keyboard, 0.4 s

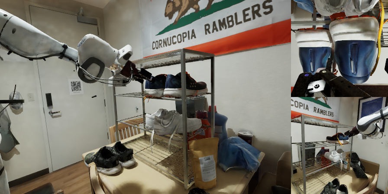R 14 9 725, 70 49 52, -60 -1 80, 86. Camera 514, -1 12 99, 100 6 0

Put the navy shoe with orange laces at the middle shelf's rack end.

> d9 f2 w8 l1
